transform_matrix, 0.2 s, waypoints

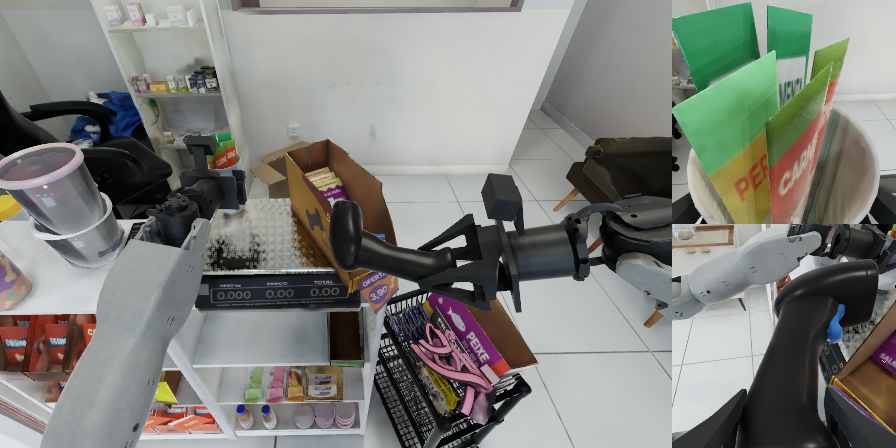R 422 -52 277, 15 91 -38, 99 -16 1, 48. L 739 293 196, 97 -5 -22, -5 -100 0, 69. Base. Camera 156 60 588, 74 0 -67, 1 -100 0
right matrix: 0.047 0.988 0.149 0.422 0.379 -0.156 0.912 -0.052 0.924 0.013 -0.381 0.277; gripper: 0.048
left matrix: 0.220 -0.052 0.974 0.739 -0.010 -0.999 -0.051 0.293 0.975 0.001 -0.220 0.196; gripper: 0.069
base: 0.000 0.000 0.000

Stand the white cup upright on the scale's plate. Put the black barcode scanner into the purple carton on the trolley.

right matrix: 0.037 0.994 0.102 0.422 0.408 -0.108 0.907 -0.072 0.912 0.008 -0.409 0.277; gripper: 0.005
left matrix: 0.220 -0.052 0.974 0.741 -0.010 -0.999 -0.051 0.297 0.975 0.001 -0.220 0.194; gripper: 0.058
base: 0.000 0.000 0.001
